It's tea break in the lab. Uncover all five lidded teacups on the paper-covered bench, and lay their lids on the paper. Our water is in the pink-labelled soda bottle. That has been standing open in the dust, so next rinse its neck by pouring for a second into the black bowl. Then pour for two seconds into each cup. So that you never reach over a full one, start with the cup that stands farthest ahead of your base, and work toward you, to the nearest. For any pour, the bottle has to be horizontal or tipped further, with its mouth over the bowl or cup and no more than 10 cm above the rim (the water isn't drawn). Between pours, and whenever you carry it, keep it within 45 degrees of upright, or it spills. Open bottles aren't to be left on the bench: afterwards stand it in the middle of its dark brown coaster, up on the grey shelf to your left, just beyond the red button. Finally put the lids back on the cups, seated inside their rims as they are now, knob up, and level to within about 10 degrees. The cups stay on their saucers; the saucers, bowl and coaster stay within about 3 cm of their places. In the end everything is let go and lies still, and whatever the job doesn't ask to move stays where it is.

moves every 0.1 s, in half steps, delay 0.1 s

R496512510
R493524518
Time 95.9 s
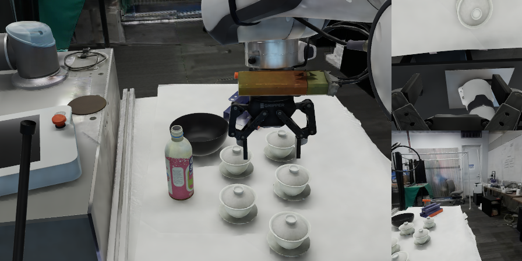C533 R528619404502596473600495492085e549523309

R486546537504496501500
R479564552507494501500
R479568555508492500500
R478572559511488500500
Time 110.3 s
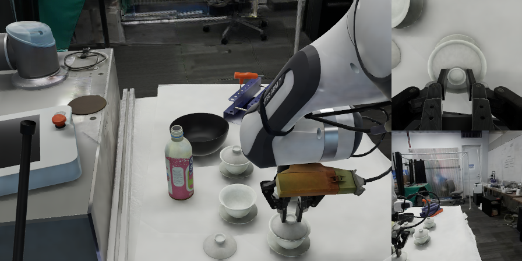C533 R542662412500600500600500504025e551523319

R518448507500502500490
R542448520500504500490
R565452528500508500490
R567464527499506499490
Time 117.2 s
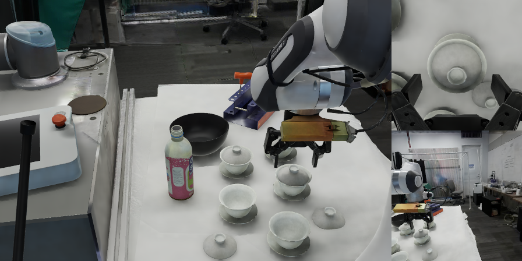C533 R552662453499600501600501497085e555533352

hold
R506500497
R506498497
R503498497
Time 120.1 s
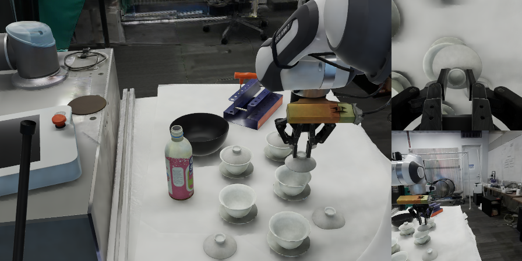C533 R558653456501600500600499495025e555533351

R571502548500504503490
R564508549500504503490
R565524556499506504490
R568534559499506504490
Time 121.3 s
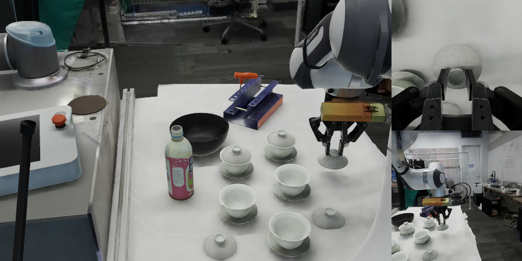C533 R580663468502600497599497488025e562543364

R504548521506502506490
R503540520506502506490
R503534520506502506490
R500532520506502506490
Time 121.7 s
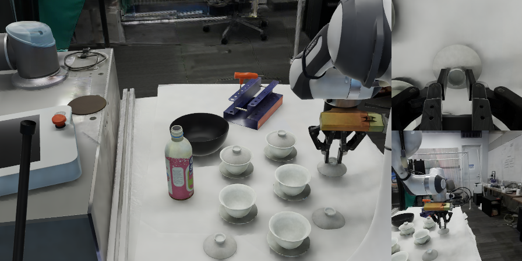C533 R581669468502600497599497488025e562546367

R500532520506502506490
R501532518506502506490
R500534517506502506490
R500530517506502506490
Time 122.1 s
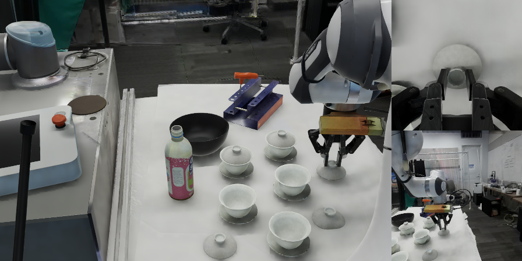C533 R581672468502600497599497488025e562547368

R500524517506502506490
R500518517506502506490
R500514517506502506490
R500514517506502506490
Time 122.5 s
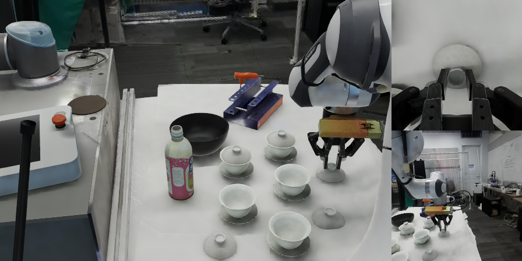C533 R581674469502600497599498488025e563548369

R500512514504500504490
R500510508
R497506506
R494502503
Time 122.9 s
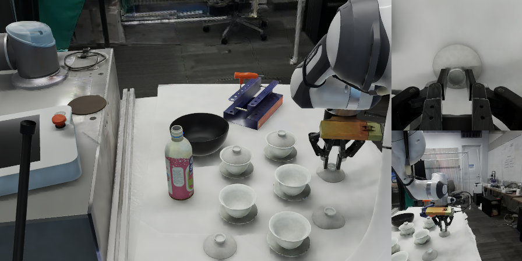C533 R581675470501600499599499487025e563549370

R496500501
hold
hold
hold
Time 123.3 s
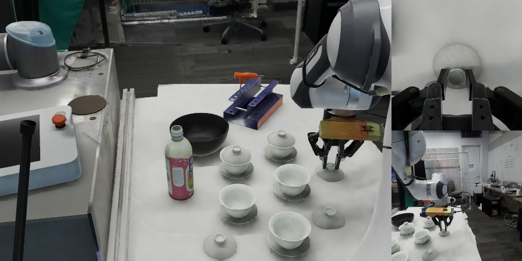C533 R581675471500600499599500487025e563549370

hold
R500498497500500500540
R500498497500500500540
R499484499500500500540
R499472499500500500540
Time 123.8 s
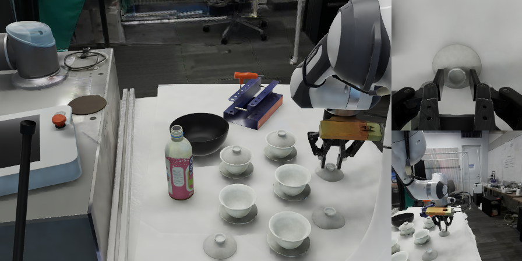C533 R581675471500600499599500487038e563549370

R492446503501500499540
R486422503501498499535
R468410510500496500527
R452408514500494500519
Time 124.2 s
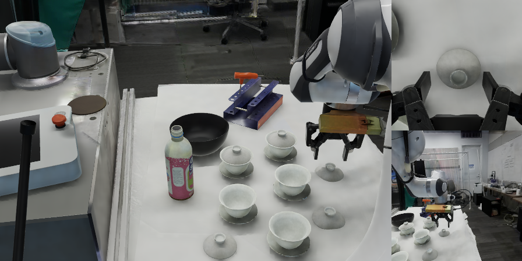C533 R580670474500600502599500488070e563548369

R436424524501492499510
R427444531501492499500
R438466526500494497500
R438482529499496496500
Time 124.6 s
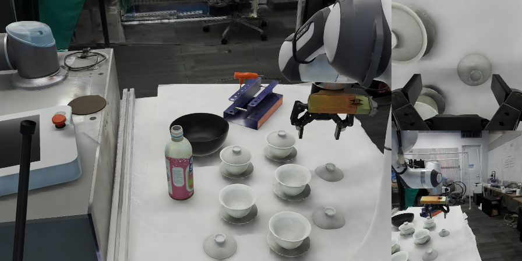C533 R571659479499600505600502493085e561546367

R436492536499496496500
R437496541499496496500
R452502534
R461506531
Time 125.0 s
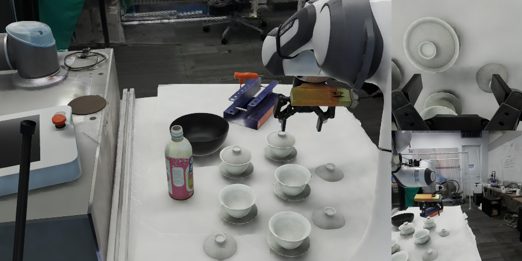C533 R561657485498600507600503497085e558547369

R470510527497502494500
R472510526499502493500
R476508521499502493500
R479506518497502492500
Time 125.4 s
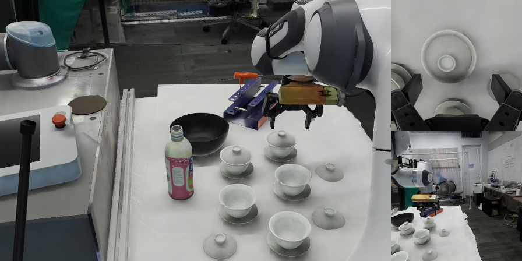C533 R555658489497600508600503499085e556550372

R486504514497502492500
R493508510497502492500
R497512506496504493500
R500516503496504493500
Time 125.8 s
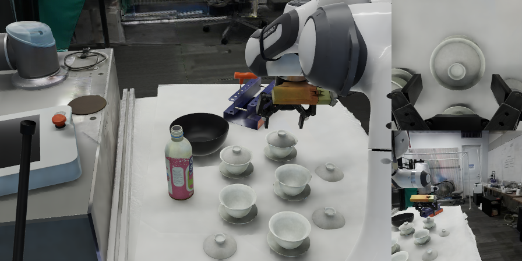C533 R552659491497600509600503499085e555552374

R499518501496504493500
R499516501496502493500
R499510501497502492500
R501504501497502492500
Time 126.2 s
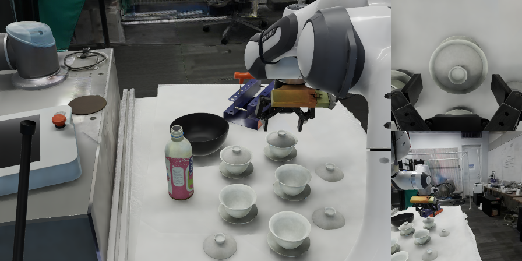C533 R551662492497600508600503499085e555553375

R501500501497504492500
R503498500499504493500
R503500500497504492500
R501500499499502493500
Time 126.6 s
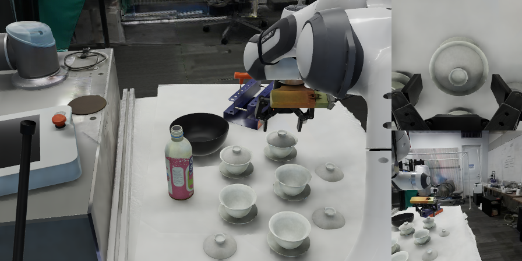C533 R551662492498600508600503499085e555554375

hold
R504500499
R506500497
R507500499
